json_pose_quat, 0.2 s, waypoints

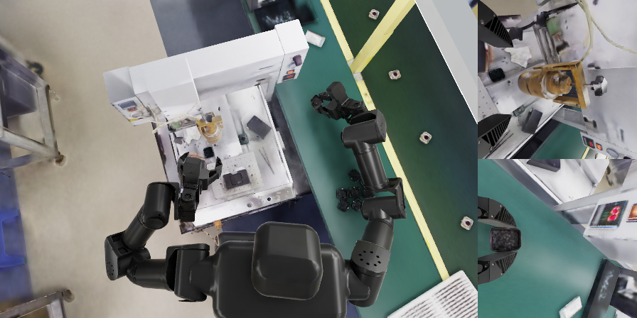R 629 -198 76, 50 44 -75, 73 -68 8, 37. L 369 234 204, 80 -10 -59, -13 -99 -2, 94. Camera 139 101 1267, 20 1 -98, 3 -100 -1
{"right": {"position": [0.629, -0.198, 0.076], "rotation": [0.106, -0.850, -0.388, -0.340], "gripper": 0.037}, "left": {"position": [0.369, 0.234, 0.204], "rotation": [0.023, 0.889, -0.063, 0.452], "gripper": 0.094}}

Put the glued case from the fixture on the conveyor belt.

{"right": {"position": [0.648, -0.290, 0.071], "rotation": [0.077, -0.888, -0.292, -0.346], "gripper": 0.000}}
